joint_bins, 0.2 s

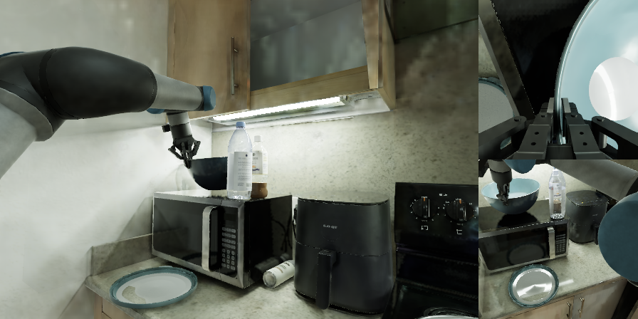R joints -166 -54 42 -98 -96 -47, 761 301 401, 36 -2 -93, 80 -50 32, 6. Camera -25 -314 368, 89 45 5, 45 -89 1

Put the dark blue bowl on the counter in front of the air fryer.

128 129 121 134 128 128 0
